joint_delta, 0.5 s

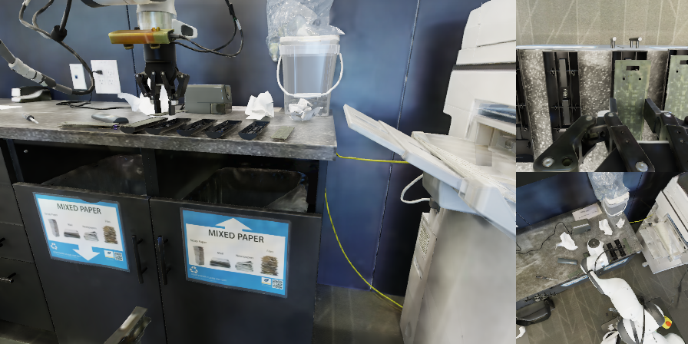R joints 23 43 -18 -78 14 118 3, 714 122 51, -4 0 -100, 2 100 0, 36. Camera 26 -262 149, 92 19 -33, 20 -98 1

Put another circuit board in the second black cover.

R499510503490506514495464
